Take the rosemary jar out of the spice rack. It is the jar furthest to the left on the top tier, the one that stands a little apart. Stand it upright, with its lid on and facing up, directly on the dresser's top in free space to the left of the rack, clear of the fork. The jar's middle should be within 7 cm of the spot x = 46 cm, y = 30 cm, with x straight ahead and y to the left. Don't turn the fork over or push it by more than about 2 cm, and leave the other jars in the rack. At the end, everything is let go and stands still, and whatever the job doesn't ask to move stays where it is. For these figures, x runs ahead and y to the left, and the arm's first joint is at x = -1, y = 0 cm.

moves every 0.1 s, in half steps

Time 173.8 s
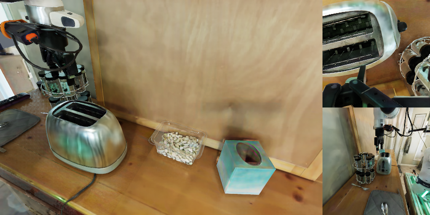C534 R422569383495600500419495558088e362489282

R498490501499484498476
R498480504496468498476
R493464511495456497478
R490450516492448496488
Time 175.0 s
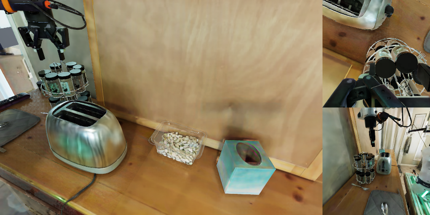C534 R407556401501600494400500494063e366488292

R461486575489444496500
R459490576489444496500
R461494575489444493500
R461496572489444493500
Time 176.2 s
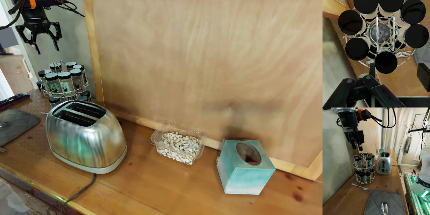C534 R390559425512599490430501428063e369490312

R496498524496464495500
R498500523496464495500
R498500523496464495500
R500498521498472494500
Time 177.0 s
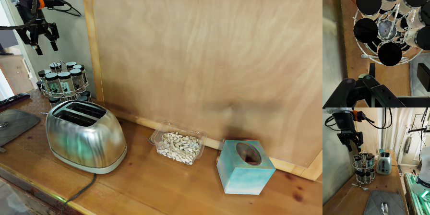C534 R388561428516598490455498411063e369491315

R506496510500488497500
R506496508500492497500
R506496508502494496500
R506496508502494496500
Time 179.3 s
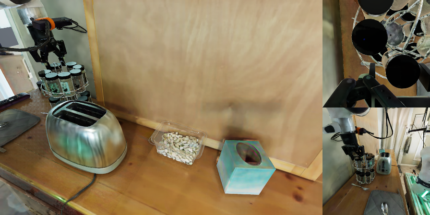C534 R392577429518598490458498409062e370491317

R506508485502508499490
R504506486502506499493
R504506486502506499500
R504506486502506499500
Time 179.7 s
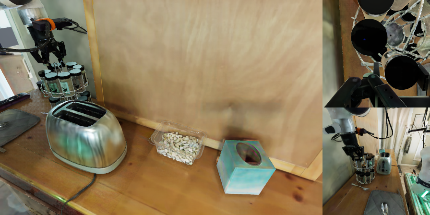C534 R392578428518598490457499410053e370491316

R504504486502506499500
R503500487
R502496490
R500494494
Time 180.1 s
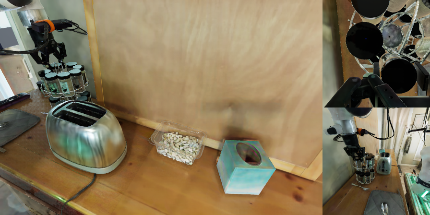C534 R392578427518598490455499411053e370491315

R500496497
R500500500500500500460
R498502501500500500460
R500502503498500501460
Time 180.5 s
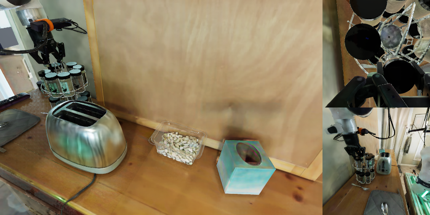C534 R392578427518598491455500411044e369490314

R500502503498500501460
R500502503498500501460
R500502503498500501460
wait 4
R500492503
R500480503
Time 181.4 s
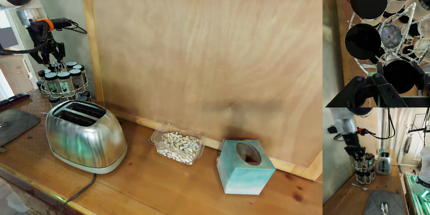C534 R393578427518598491455500411044e369490315

R498460501
R498440501
R497428500
R496424498
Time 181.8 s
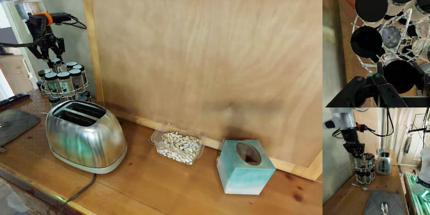C534 R393572427518598490454500411044e369490315

R495442497
R493460495
R492476494
R492484494
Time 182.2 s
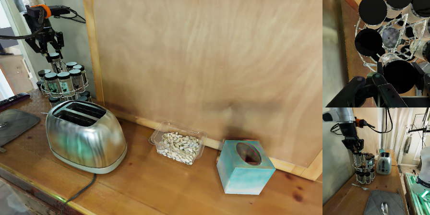C534 R393567427519598490454500411044e369490314

R492488494
R492490496
R492494496
R494498500
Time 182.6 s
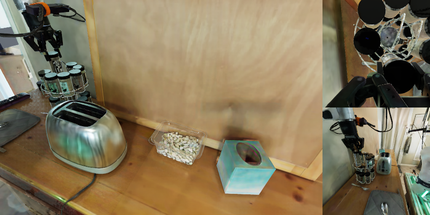C534 R393566427518598490455499411044e369490314

R497500500
hold
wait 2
R481502505
R459500511
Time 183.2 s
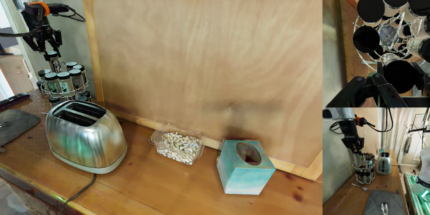C534 R391565427517598490456499410044e369490314

R433502517
R414504522
R412506526
R414518525
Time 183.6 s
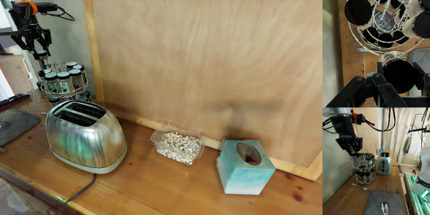C534 R379566428518598491458499409044e367491315

R416528524502506499490
R416536524500506500490
R439528520502506499490
R446540519502506499490
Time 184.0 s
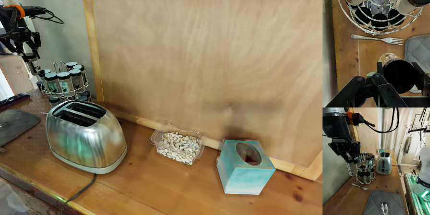C534 R367569429518598489458498409044e366491317

R447552518503506500490
R441566520504506499490
R454558517504506499490
R461570512504506499490
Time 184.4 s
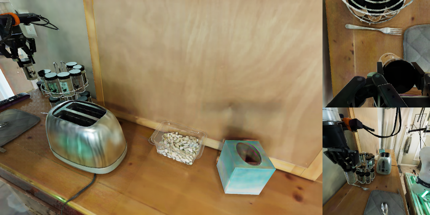C534 R359576430517598489458497409044e365492320

R468580509504506499490
R470592507506506498490
R477574506506506498490
R483580504505504496490
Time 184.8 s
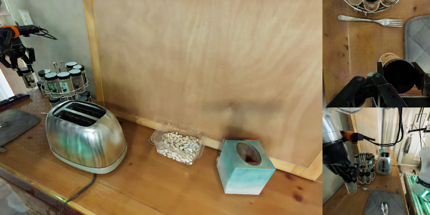C534 R354587430516598488457496410044e365493323

R487584506505504496490
R490590506505504496490
R495598507506504495490
R498604507506504495490
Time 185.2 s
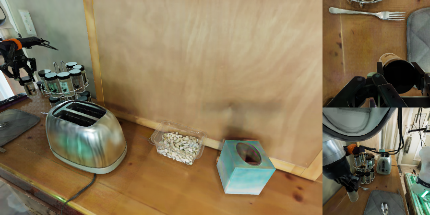C534 R352599430515598488456496410044e365494326

R501578507505502493490
R504568507505502493490
R503562510508502494490
R503554510508502494490
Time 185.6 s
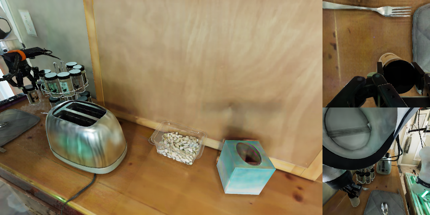C534 R351609430515598488456495410044e365496330

R504548507508502494490
R505536506506502495490
R505524506506502495490
R506516508505502493520
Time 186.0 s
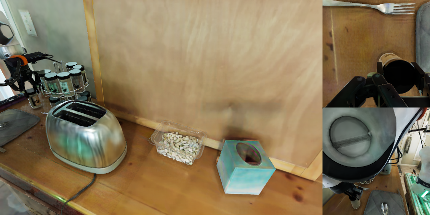C534 R351613430515598488456495410044e365497332

R506512508506502492520
R506510508508502494520
R505510509506502495512
R505510506506502495500
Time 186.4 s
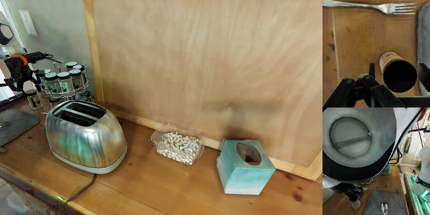C534 R352614431516598489455497411064e365497332

R504510505503500495500
R503508503
R501506502
hold
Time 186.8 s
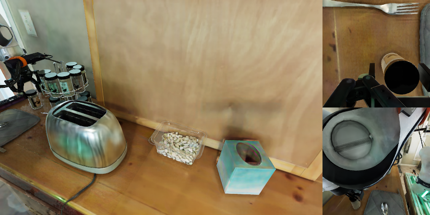C534 R352615431518598490456499410064e365497332

hold
hold
hold
R497480503500500500524
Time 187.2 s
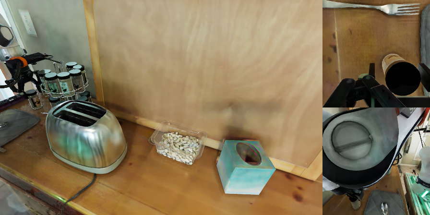C534 R352615431518598490455499411065e365497332

R493462504500500500524
R487430506500500500522
R483400504500500500512
R478386502
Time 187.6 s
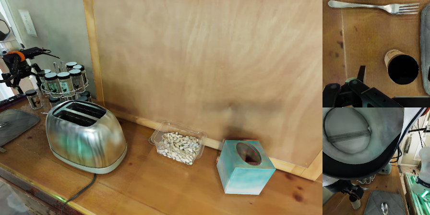C534 R351608433519598492455501410089e364496330

R476384499
R479418494495500504500
R482454491494500505500
R487480487492500506500
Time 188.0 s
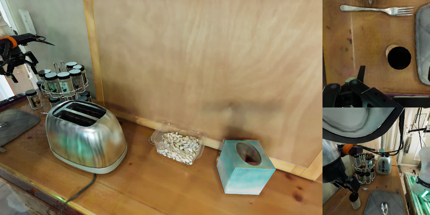C534 R350596435520598494455504411089e363495327

R488494486492500506500
R487494487492500506500
R488494489492500506500
R491494492494498505500
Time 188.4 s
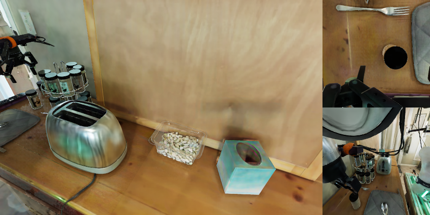C534 R349596433519598492454501411089e363495327

R495494497495498504500
R497496500
hold
hold
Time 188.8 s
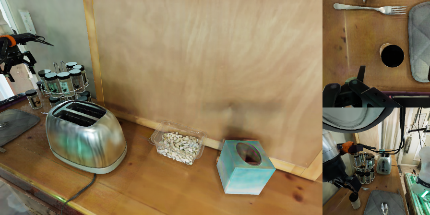C534 R348595433518598490455499411089e363495327

R501504502
R501504502
hold
hold
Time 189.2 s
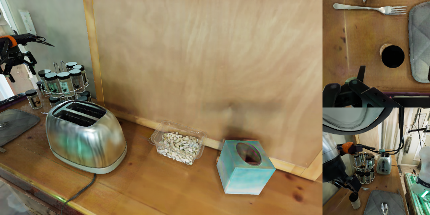C534 R348595433518598490455499411089e364495327

hold
hold
hold
hold
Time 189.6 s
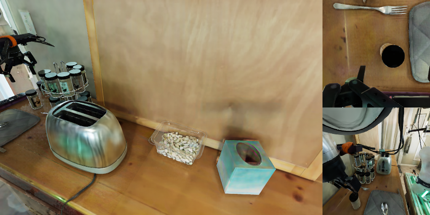C534 R348595433518598490455499411089e364495327

hold
hold
hold
hold
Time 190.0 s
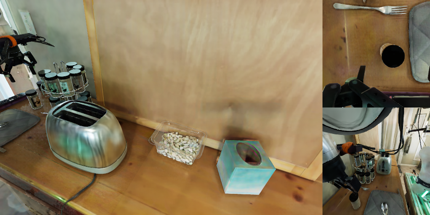C534 R348595433518598490455499411089e364495327

hold
hold
hold
hold
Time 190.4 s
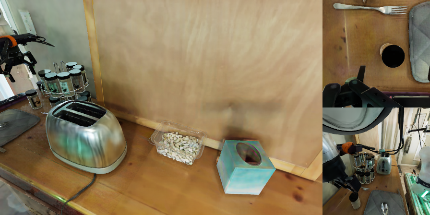C534 R348595433518598490455499411089e364495327

done
